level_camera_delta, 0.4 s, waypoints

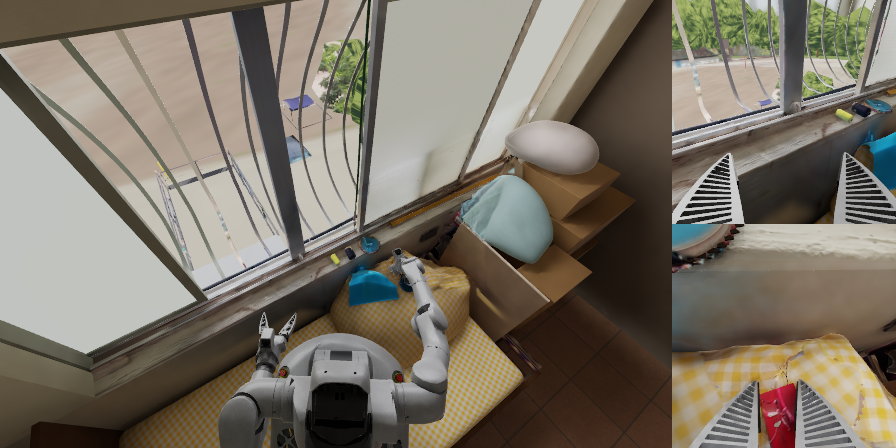R 317 1381 833, -5 85 53, 93 -15 33, 40. L -247 1139 449, 3 38 92, 100 -1 -2, 119. Camera 1675, -1 77 64, 100 1 0

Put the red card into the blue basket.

R504397497528523506497
